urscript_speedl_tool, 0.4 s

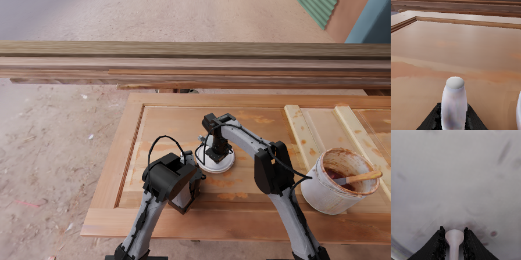R 99 792 499, 1 100 0, 72 -1 69, 17. L -54 781 508, -23 16 96, 97 0 24, 18. Camera 809, 0 76 65, 100 0 0

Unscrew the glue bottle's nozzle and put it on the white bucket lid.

speedl(in_tool([-0.005, 0.008, -0.003, 0.00, -0.01, 0.01]), a=5) # right
rq_move(162) # right
speedl(in_tool([-0.002, -0.001, -0.002, -0.01, 0.00, 0.01]), a=5) # left
rq_move(148) # left
